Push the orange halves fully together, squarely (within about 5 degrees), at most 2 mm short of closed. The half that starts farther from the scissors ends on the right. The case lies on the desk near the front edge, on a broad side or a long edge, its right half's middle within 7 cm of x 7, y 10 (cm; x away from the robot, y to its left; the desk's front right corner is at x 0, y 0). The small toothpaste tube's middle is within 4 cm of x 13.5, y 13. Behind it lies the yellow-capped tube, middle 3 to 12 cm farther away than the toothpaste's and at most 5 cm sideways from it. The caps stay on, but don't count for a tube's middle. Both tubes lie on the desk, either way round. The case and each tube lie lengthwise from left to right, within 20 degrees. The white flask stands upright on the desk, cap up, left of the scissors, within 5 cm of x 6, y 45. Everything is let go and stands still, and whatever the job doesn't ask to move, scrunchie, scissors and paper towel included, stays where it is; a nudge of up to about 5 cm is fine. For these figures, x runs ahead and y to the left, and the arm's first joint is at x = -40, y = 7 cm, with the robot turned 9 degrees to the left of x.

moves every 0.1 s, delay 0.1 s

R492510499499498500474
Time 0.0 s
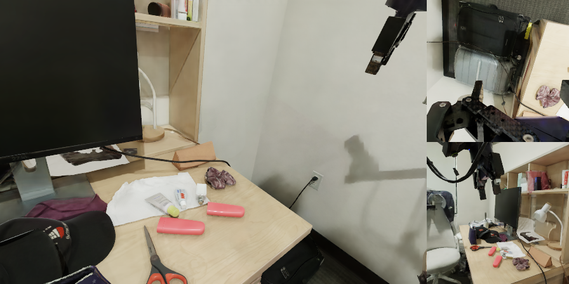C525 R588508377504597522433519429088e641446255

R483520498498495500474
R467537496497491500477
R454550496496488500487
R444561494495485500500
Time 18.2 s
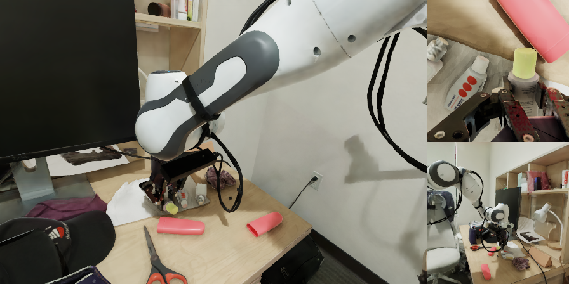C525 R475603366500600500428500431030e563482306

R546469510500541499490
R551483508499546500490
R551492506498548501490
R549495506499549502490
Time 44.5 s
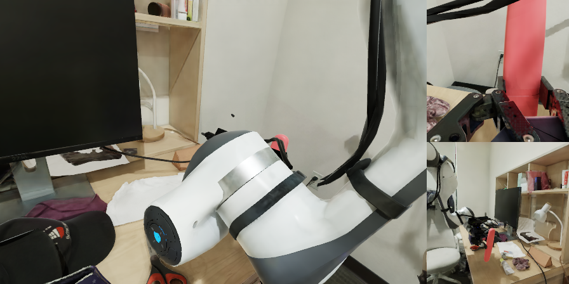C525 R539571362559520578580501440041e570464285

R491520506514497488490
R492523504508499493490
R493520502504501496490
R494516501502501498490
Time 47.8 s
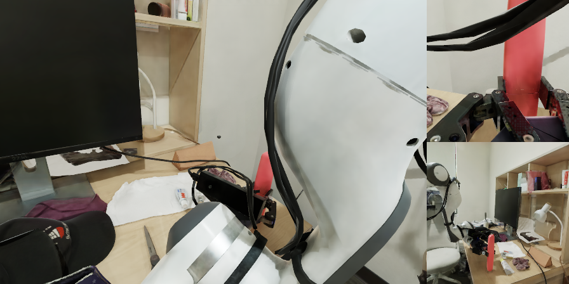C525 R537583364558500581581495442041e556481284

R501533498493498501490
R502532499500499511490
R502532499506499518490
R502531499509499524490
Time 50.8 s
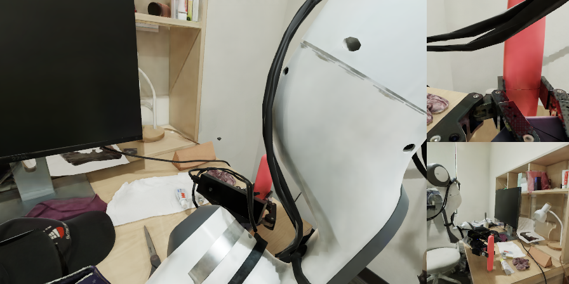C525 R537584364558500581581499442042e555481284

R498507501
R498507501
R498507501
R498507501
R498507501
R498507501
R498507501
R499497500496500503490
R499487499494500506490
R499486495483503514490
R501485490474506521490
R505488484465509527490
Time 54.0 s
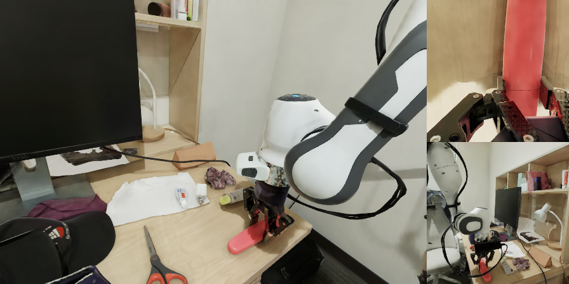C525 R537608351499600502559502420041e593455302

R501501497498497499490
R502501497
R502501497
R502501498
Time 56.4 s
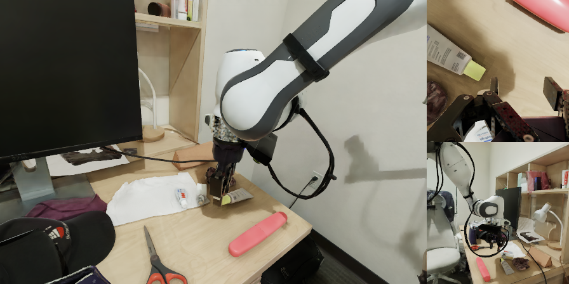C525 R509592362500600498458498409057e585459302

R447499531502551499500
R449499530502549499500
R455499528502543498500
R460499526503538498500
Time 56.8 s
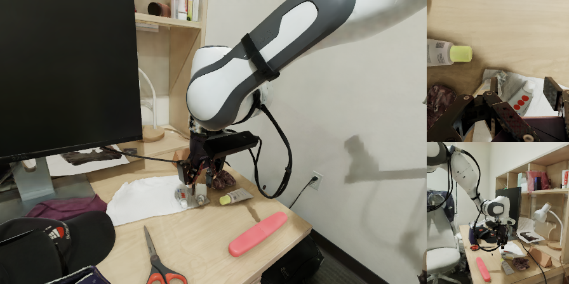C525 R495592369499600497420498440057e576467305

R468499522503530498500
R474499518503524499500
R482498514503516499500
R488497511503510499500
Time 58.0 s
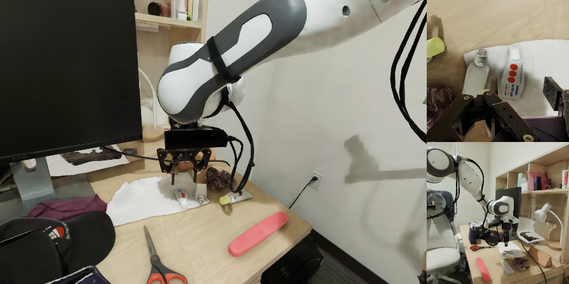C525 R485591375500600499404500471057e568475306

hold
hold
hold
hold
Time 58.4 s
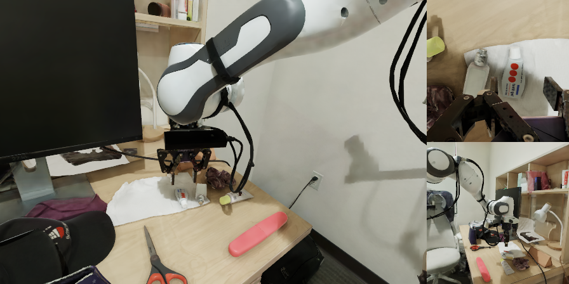C525 R485592375501600500404500472057e568476306

hold
R500510500500500500492
R500521500500500500492
R500533500500500501494
R498541501
R496538502
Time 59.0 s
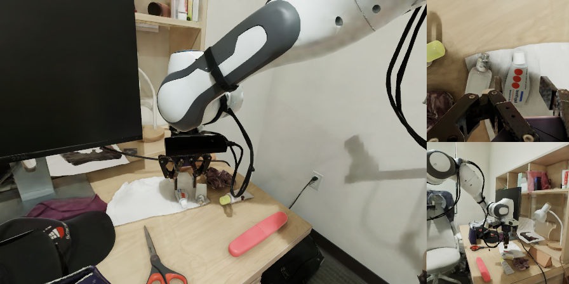C525 R486597375502600499404502472048e567477307

R495532502
R493522502501500503500
R492515502501500504500
R492508502501500504500
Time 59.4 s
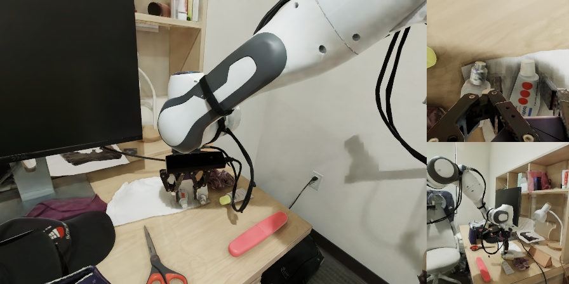C525 R487606375503600499404503472048e565482308

R492504501500500504500
R493502501500500504500
R493501501500500504500
R493501501500500503500
R494502500500500503500
R495502500500500503500
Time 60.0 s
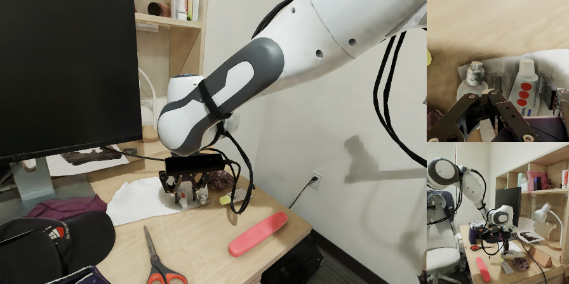C525 R486607375503600500404502471048e564483308

R497502501
hold
hold
hold
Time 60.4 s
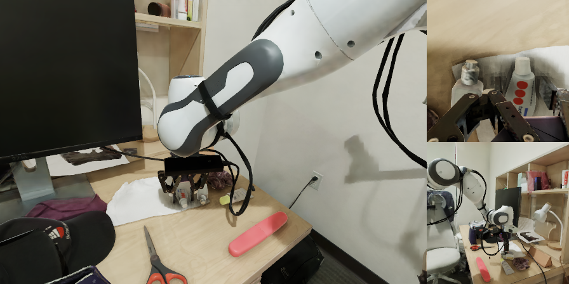C525 R485608376500600500404500472048e564483309

hold
hold
hold
hold
hold
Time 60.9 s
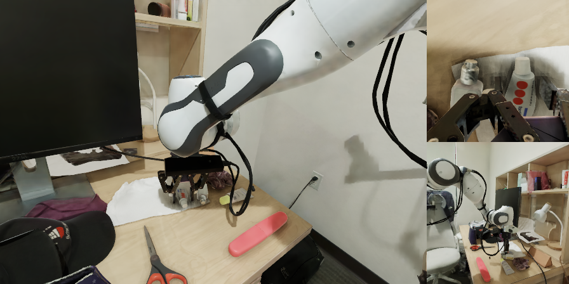C525 R485608376500600500404500472048e564483309

hold
hold
R501499499500500500460
R501499499500500500460
R501499499500500500460
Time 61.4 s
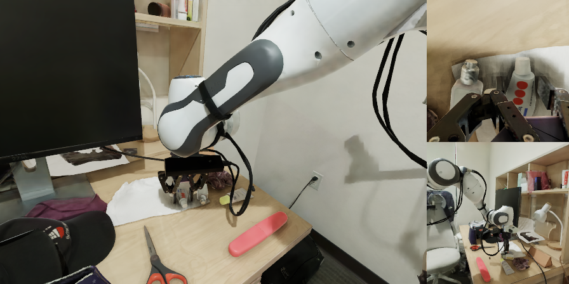C525 R485608376500600500404500471039e564483309

R501499499500500500466
R501499499500500500475
R501499499500500500476
R501499499500500500476
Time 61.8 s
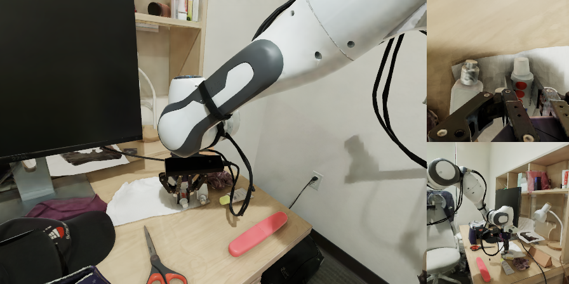C525 R485608376500600500404500471024e564483309

R501499499500500500476
hold
hold
hold
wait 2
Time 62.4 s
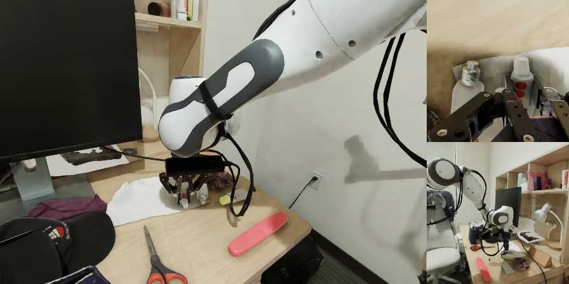C525 R485608375500600500404500471024e565483309

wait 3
R499487500
R499475500
R512462497500510500490
R527453493499519499490
R548463488499533498490
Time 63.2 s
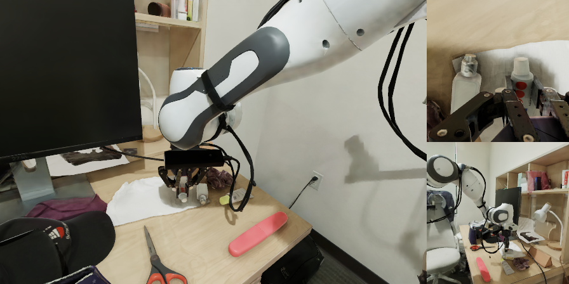C525 R484602376498600501403498474024e566479308

R562475482498542497490
R570489478498548497490
R571496478499550498490
R569499479500552499490
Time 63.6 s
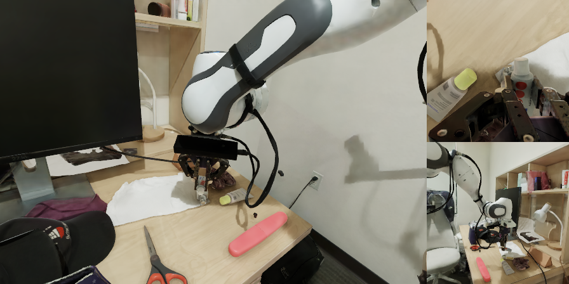C525 R500594373500600500401500513024e573468302

R568499479500552500490
R563500480501549500490
R558502481501546500490
R542513485501535500490
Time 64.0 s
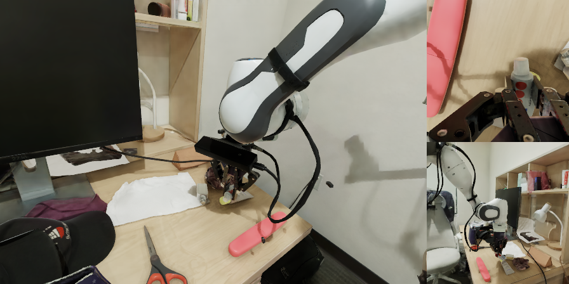C525 R520596369501600499419501559024e580460297

R527524489501526501490
R512529494501516501490
R503530499501509500490
R497525503501505499490
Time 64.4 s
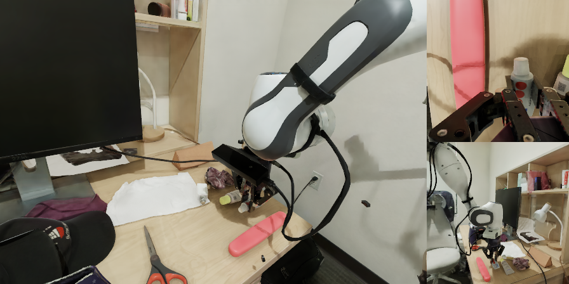C525 R530602364500600499436500577024e583458296

R494521505501503499490
R493514507
R492509508
R492505508
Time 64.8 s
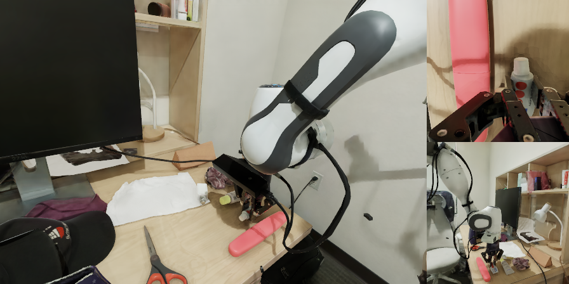C525 R531607363500600499437501578024e580460296

R491503508
R491503508
R491503508
R492504508
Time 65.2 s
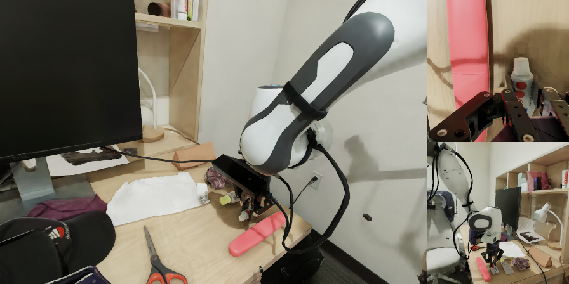C525 R531607364500600500437500578024e580460297

R495504506
R498503504
R499502501
hold
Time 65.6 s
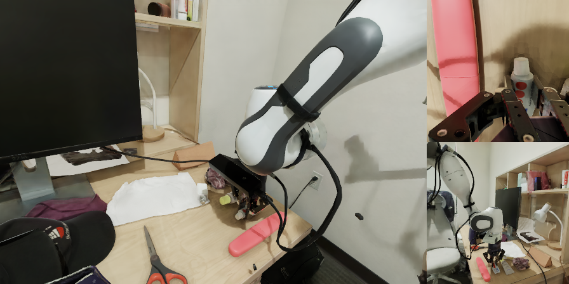C525 R529608366500600500438500579024e579462298

R501499499
R501498498
R501498498
R501498498
R501498498
R501498498
R501498498
R501498498
R501497498500500500524
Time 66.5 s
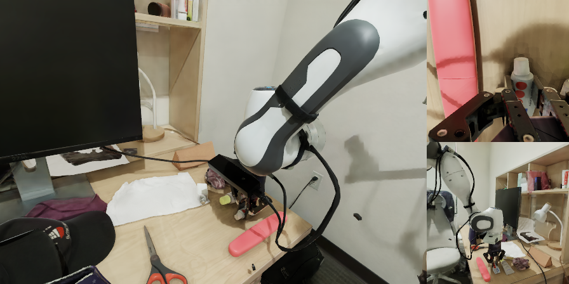C525 R529608366500600500438500579024e578462298

R501496498500500500524
R501485498500500500524
R502475498499500500516
R496457502502493499507
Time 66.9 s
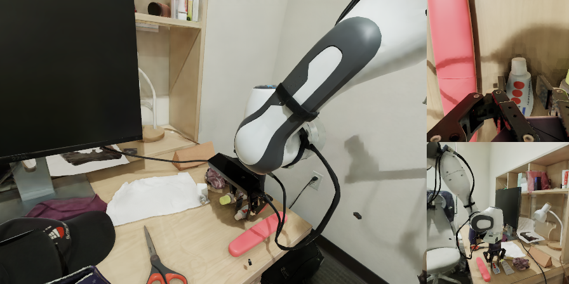C525 R528607366500600500439499579045e579461297

R490443507504486497500
R477452514509474495500
R466467519512465493500
R460488524514457492500
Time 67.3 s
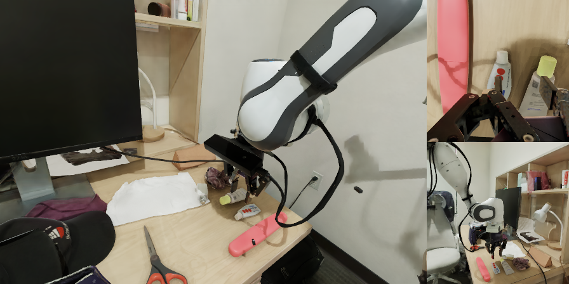C525 R523593369500600506427496568048e584457294

R457503528515454490500
R457511532516454490500
R455515535516455491500
R459516532515460493500
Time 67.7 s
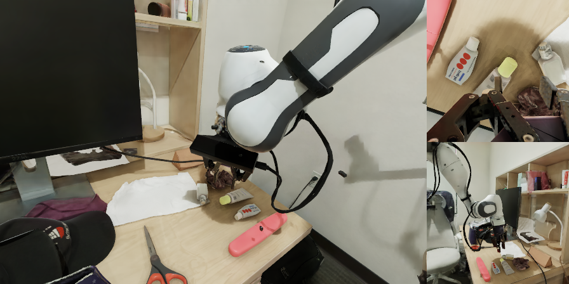C525 R512589374501598520405495532048e580459293

R462514529513465494500
R470512524510472495500
R475509520508477495500
R483507515506484497500
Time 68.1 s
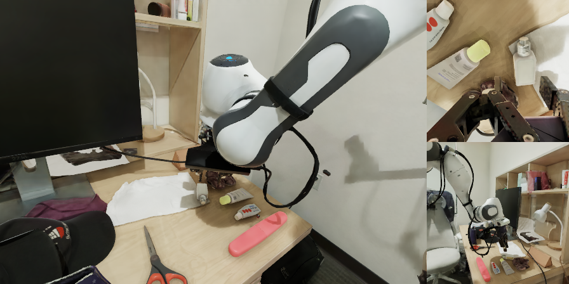C525 R502591380498595530400498501048e575464295

R488506512505489498500
R493506509503493499500
R495506508503494499500
R495506508503495499500
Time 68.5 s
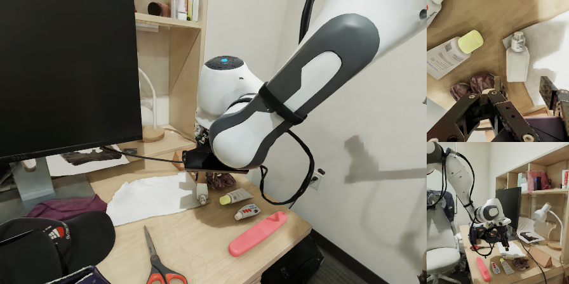C525 R500591382497595532400499494048e573465296

R495506507503495499500
R496506506502496499500
R497505504
R498503503
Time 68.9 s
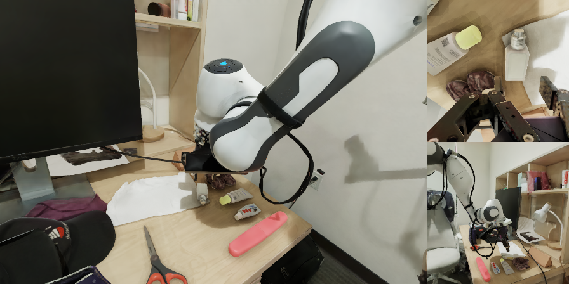C525 R499593383496594534401500490048e572466296

hold
hold
R500498499
R501498498
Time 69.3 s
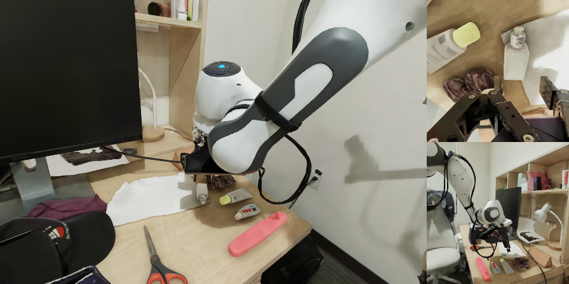C525 R499593384496594534401500489048e571467297

R501499498
R501499498
R501499498
R502499498
R502499499
R502499499
R502508500
R501517500
R501527502
R500535503
R499535504
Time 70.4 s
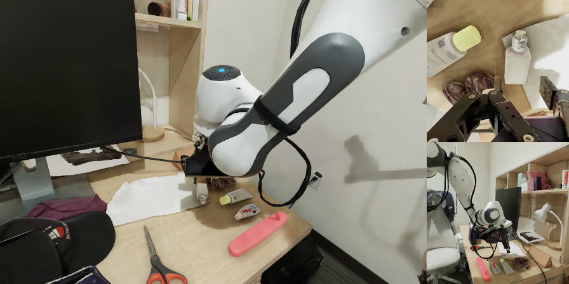C525 R499596384497594534401501489048e570468298

R498531505
R496523505
R494517505
R494511504
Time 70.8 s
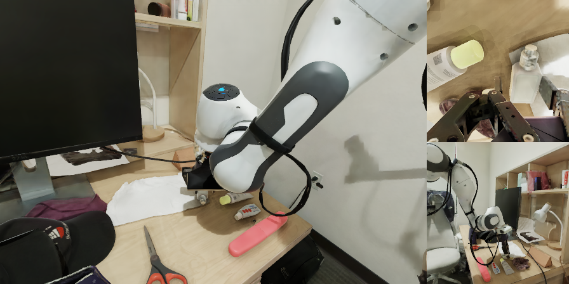C525 R500605384497594534401501488048e568472299

R494507504
R494505503
R495504503
R495504503
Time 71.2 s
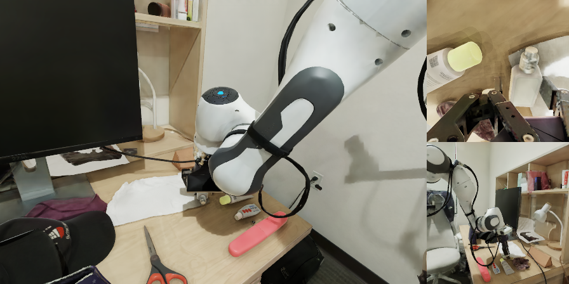C525 R500606384497594534401501487048e567473300

R496505503
R496505503
R497504502
R498503501
hold
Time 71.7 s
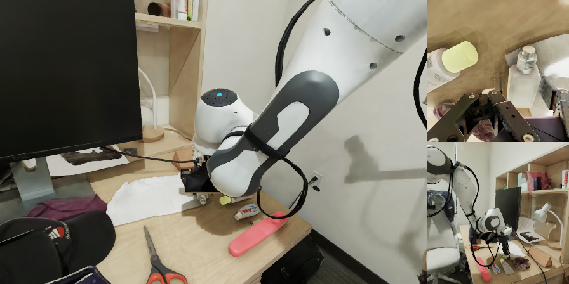C525 R499607385497594534401500489048e566474300

hold
hold
hold
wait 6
R501499499500500500460
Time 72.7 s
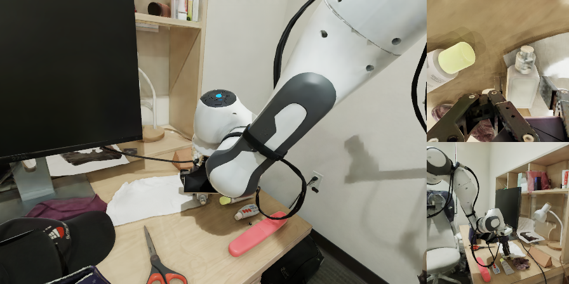C525 R499607385496594534401500489048e566475300

R501499499500500500460
R501499499500500500460
R501499499500500500465
R501499499500500500469
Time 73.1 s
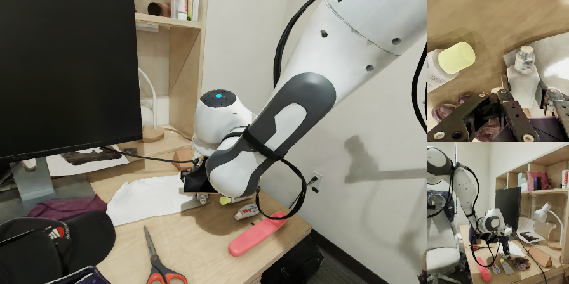C525 R498607385496594534401500489031e566475300

R501499499500500500469
R501499499500500500469
hold
hold
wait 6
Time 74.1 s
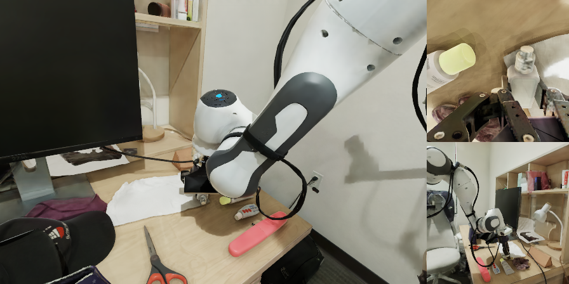C525 R499607385496594534401500489031e566475300

R500485501
R500472501
R500453487494503502490
R501439472487506503490
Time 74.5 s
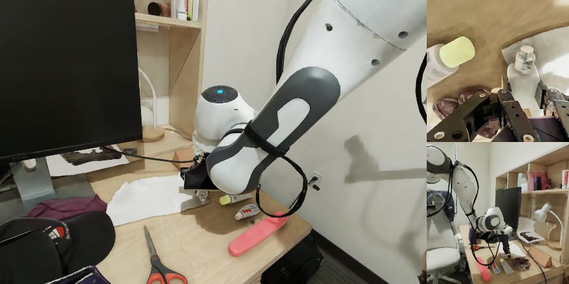C525 R498603385495594534401499490031e568472299

R503446443474511507490
R503458421463514511490
R504472408457516514490
R505481405456516516490
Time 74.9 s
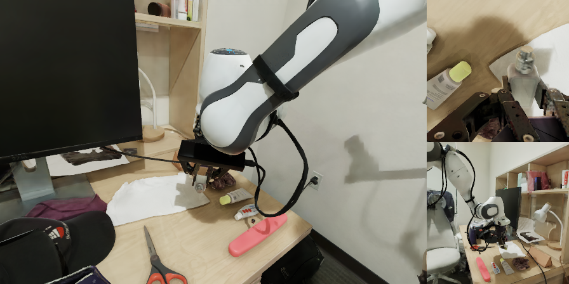C525 R496590370489599511401488506031e578462297

R503487406456517516490
R501489406455517516490
R491492409455518517490
R482494413455518517490
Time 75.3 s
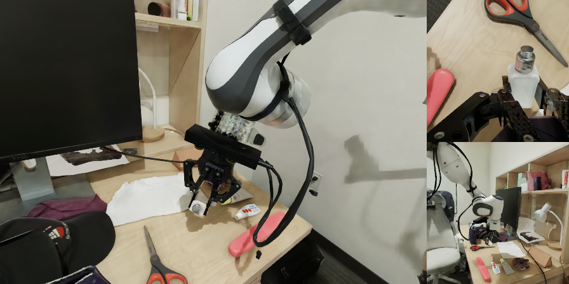C525 R497587344473593475407481531031e587456298

R469500419456519518490
R459506424456519518490
R453513434458518517490
R451518441460517517490
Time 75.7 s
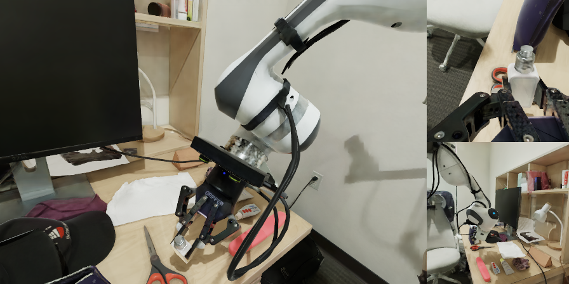C525 R489587314447564444421488561031e587458301

R459525460470512514490
R467530476478509511490
R475528494487505508490
R479524503492503507490
